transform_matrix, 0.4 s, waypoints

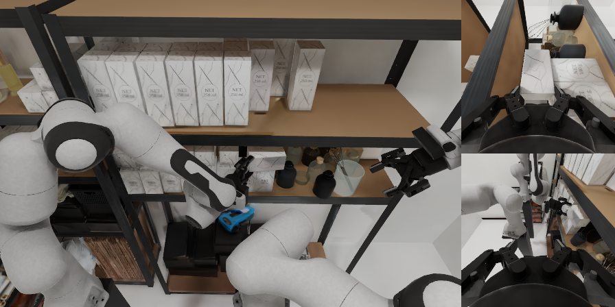R 180 -621 321, -1 77 -64, 100 0 -1, 85. L 411 -274 156, 80 -60 0, 0 0 -100, 75. Camera -326 -200 869, 75 1 -66, 1 -100 0
right matrix: 0.004 1.000 -0.008 0.180 0.640 0.003 0.768 -0.621 0.768 -0.008 -0.640 0.321; gripper: 0.085
left matrix: -0.596 0.000 0.803 0.411 -0.803 0.001 -0.596 -0.274 0.000 -1.000 -0.001 0.156; gripper: 0.075

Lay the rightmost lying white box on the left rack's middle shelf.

right matrix: 0.006 1.000 -0.008 0.180 0.640 0.003 0.768 -0.620 0.768 -0.010 -0.640 0.321
left matrix: -0.590 -0.001 0.807 0.394 -0.807 0.006 -0.590 -0.272 -0.004 -1.000 -0.004 0.155; gripper: 0.085
